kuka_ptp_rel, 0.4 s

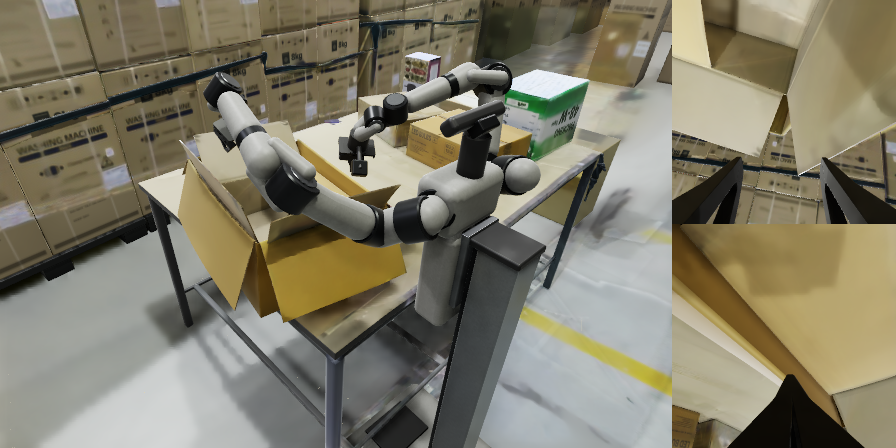R joints 26 153 102 -131 46 23 -73, 374 1 326, 34 -9 -93, 57 81 13, 0. L joints 30 131 75 -82 1 -67 -53, 520 294 437, 56 -9 -83, -12 98 -18, 48. Camera -473 777 910, 63 -53 -56, -65 -76 0

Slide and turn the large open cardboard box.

R: PTP_REL {A1 2.24, A2 -1.88, A3 -2.78, A4 -1.49, A5 -4.18, A6 -0.04, A7 -1.45}
L: PTP_REL {A1 -0.04, A2 3.57, A3 -2.70, A4 2.79, A5 1.90, A6 -1.57, A7 0.29}
L: GRIP(49.5)
